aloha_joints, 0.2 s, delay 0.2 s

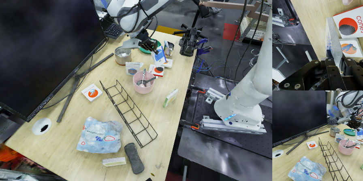R joints -20 26 15 -103 -21 90 106, 466 -132 171, -60 -22 -77, 79 -32 -52, 14. Camera 320 497 684, 23 -53 -82, -92 -39 0
[-0.345, 0.447, 0.260, -1.794, -0.374, 1.575, 1.857, 0.16]

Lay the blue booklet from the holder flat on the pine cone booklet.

[-0.329, 0.533, 0.248, -1.774, -0.396, 1.630, 1.918, 0.00]
